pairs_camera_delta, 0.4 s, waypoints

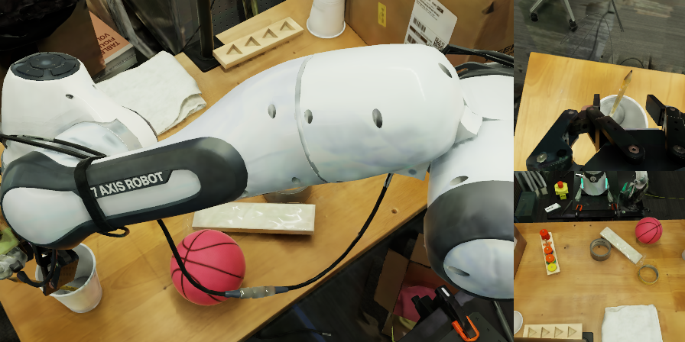R -309 144 791, -26 74 61, -70 -58 41, 59. Camera 876, 0 -56 -83

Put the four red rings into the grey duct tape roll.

position x=+10 y=-45 z=-57 rotation rx=+0.5 ry=-0.1 rz=-0.2 grip=-1
